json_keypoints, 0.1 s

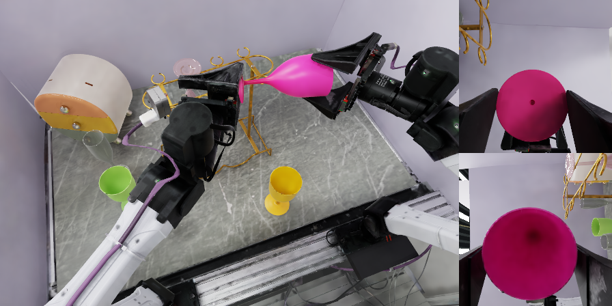R 251 -139 438, 81 58 -2, -2 0 -100, 91. L 283 13 436, 89 -45 -2, 2 -1 100, 75. Camera -85 147 833, 49 -16 -86, -32 -95 0
{"right": {"points": [153.7, -208.8, 440.1, 252.4, -138.6, 493.1, 250.0, -139.0, 382.4]}, "left": {"points": [176.3, 67.9, 438.2, 284.0, 12.9, 483.2, 282.4, 14.1, 388.3]}}

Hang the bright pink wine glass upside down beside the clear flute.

{"right": {"points": [152.5, -214.7, 440.2, 253.4, -147.6, 493.5, 250.8, -147.9, 382.0]}, "left": {"points": [176.3, 67.9, 438.4, 283.7, 13.2, 463.1, 282.8, 13.8, 408.9]}}
